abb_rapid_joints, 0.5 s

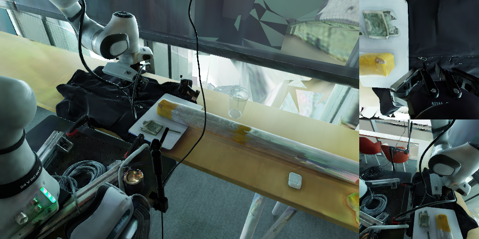R joints 25 32 -19 -125 26 155 -17, 552 42 84, 2 1 -100, -5 100 1, 31. Camera -152 -544 745, 66 34 -67, 47 -89 0
MoveAbsJ [25.4,31.6,-18.8,-125.3,26.2,155.3,-17.0], vmax, fine, tool0;
g_MoveTo 31.1;

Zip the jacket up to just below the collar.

MoveAbsJ [26.3,34.1,-20.0,-122.6,26.1,153.0,-14.6], vmax, fine, tool0;
g_MoveTo 31.6;
